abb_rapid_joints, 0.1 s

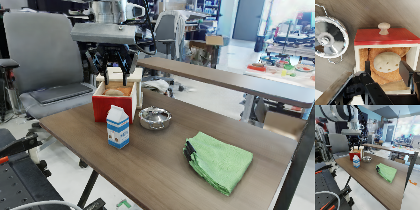R joints -8 25 20 -125 -7 159 -25, 584 153 130, 15 13 -98, -67 75 0, 49. Camera 251 -339 321, 66 63 -41, 71 -71 4
MoveAbsJ [-7.7,24.7,20.3,-125.3,-7.5,159.2,-25.3], vmax, fine, tool0;
g_MoveTo 48.6;

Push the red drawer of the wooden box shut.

MoveAbsJ [-21.0,19.6,30.2,-139.3,1.0,170.7,-38.2], vmax, fine, tool0;
g_MoveTo 40.1;
